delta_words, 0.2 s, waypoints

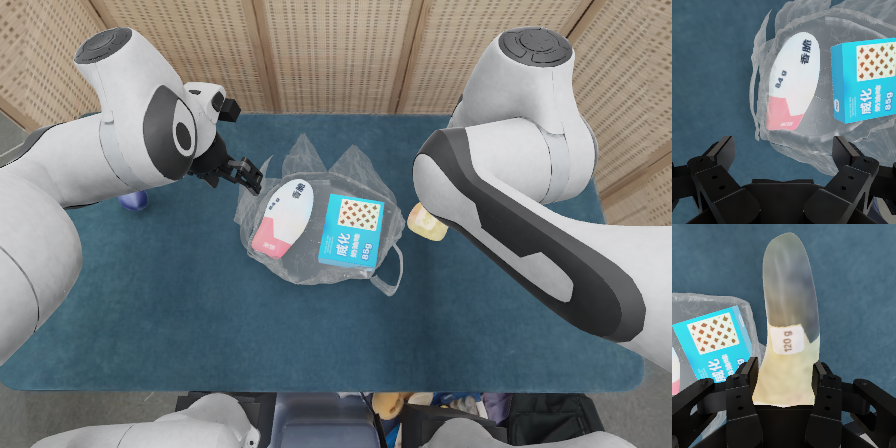R 198 604 292, 0 100 -1, 90 -1 -44, 46. L -183 635 322, 21 98 -3, 93 -21 -29, 85. Camera 861, 1 93 36, 100 -1 0

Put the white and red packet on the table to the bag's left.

R right 54 down 26 tipaway 0 L right 31 down 15 away 3 tipaway 1 cw 4 tipleft 4
